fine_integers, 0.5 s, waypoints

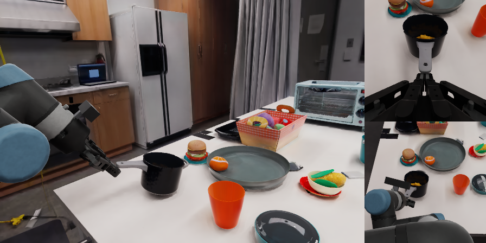R 320 178 101, 58 -10 -81, -17 -99 0, 1. Camera 154 -330 356, 59 76 -27, 78 -62 -5
32030,17754,10105,29304,-2465,9563,127

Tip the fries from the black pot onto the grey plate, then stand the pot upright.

30685,17999,8145,29292,-2463,9555,8
